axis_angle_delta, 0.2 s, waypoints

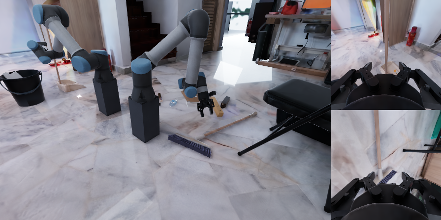R 300 -551 163, -34 -54 -77, -15 -78 61, 85. L -178 972 408, 46 74 -49, 83 -55 -4, 85. Camera -615 -1039 770, 62 60 -49, 69 -72 0

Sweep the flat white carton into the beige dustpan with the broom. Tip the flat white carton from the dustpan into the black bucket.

done
